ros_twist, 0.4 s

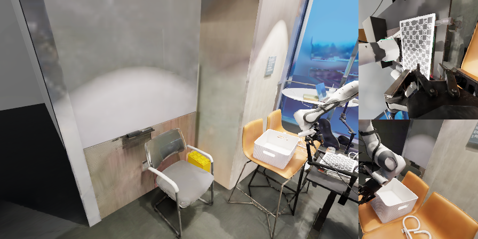R 352 21 130, -68 -2 -73, 73 5 -68, 54. Camera 144 1766 990, 69 -58 -42, -64 -76 0

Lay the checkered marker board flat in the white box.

twist: {linear: {x: -0.032, y: 0.000, z: -0.046}, angular: {x: -0.01, y: 0.01, z: 0.00}}
gripper: {position: 0.054}
